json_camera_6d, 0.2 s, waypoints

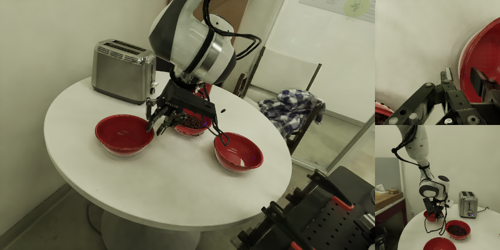R -101 15 614, -53 75 39, -80 -29 -52, 31. Camera 433, 23 -80 -55
{"arm": {"position": [-0.101, 0.015, 0.614], "rotation": [0.282, 0.590, -0.757, -0.801, -0.290, -0.524], "gripper": 0.031}}

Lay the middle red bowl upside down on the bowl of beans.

{"arm": {"position": [-0.071, -0.016, 0.598], "rotation": [0.288, 0.591, -0.754, -0.798, -0.287, -0.530], "gripper": 0.030}}
